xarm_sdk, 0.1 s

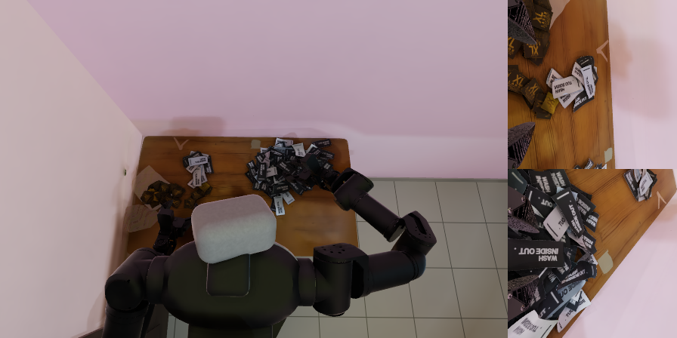R 438 -198 65, 45 57 -69, 79 -62 1, 54. L 274 230 116, 82 -11 -57, -13 -99 1, 92. Camera 41 -44 1268, 31 0 -95, 1 -100 1
right.set_servo_cartesian([437.9, -197.9, 64.8, 179.5, -46.2, 52.4])
right.set_gripper_position(496)
left.set_servo_cartesian([274.3, 230.4, 115.5, 179.3, -55.4, -6.7])
left.set_gripper_position(850)

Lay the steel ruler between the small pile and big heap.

right.set_servo_cartesian([437.8, -197.6, 64.5, 179.7, -46.2, 52.1])
right.set_gripper_position(506)
